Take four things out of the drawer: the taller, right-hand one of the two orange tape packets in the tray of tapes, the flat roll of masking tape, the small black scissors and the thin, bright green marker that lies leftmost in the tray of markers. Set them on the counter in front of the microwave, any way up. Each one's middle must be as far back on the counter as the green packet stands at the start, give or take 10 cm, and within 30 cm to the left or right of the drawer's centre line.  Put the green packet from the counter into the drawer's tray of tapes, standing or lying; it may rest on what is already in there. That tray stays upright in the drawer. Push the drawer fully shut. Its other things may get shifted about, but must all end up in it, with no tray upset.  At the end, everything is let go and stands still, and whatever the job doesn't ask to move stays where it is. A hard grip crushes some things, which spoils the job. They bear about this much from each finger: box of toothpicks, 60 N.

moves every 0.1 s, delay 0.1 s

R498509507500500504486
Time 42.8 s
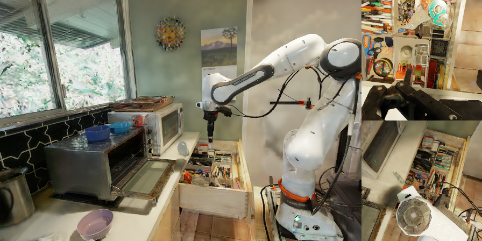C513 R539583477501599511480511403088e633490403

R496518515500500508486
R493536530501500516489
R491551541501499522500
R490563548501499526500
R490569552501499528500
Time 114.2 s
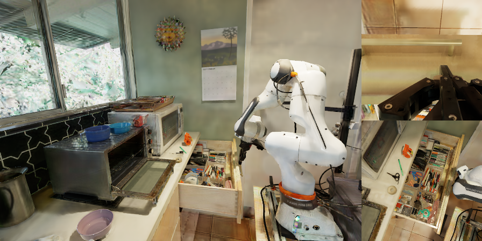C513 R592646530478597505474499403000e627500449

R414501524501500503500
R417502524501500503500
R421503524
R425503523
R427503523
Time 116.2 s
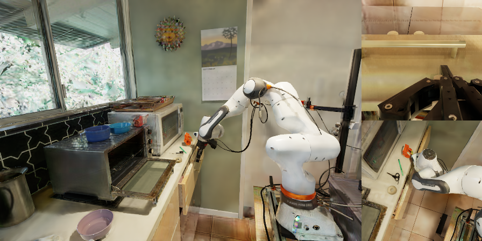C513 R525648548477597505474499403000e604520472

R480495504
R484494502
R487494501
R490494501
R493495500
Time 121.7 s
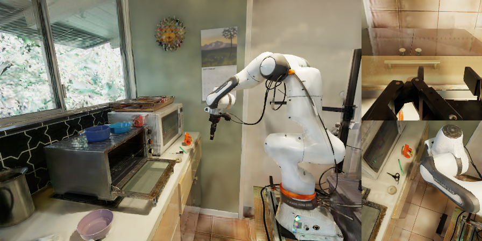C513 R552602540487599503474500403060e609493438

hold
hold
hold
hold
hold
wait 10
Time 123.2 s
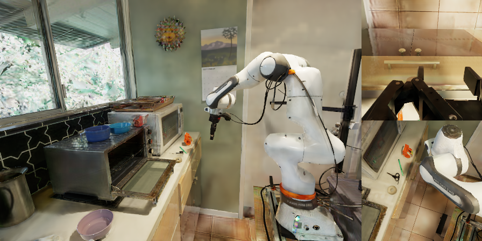C513 R552602540487599503474500403060e609493438

hold
hold
hold
hold
hold
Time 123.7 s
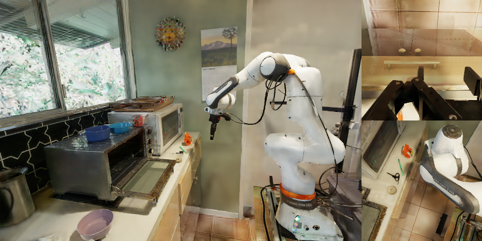C513 R552602540487599503474500403060e609493438

done
